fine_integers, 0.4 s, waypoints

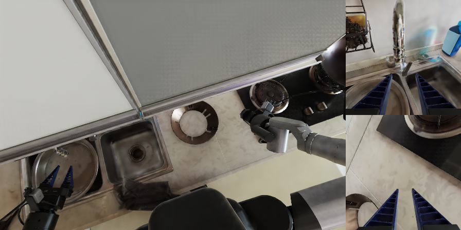R 339 -454 95, 54 -15 -83, -74 -56 -38, 28. L 341 376 254, 90 -33 -29, -34 -94 2, 47. Camera 200 -23 967, 28 -10 -95, -32 -95 0
33900,-45391,9540,-25141,13991,-8648,2836,34123,37603,25391,23324,-3944,17190,4717

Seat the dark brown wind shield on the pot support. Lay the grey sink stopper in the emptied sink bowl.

30637,-35134,8514,-23201,12347,-9175,2962,32733,28649,14891,24644,-6223,11901,4614
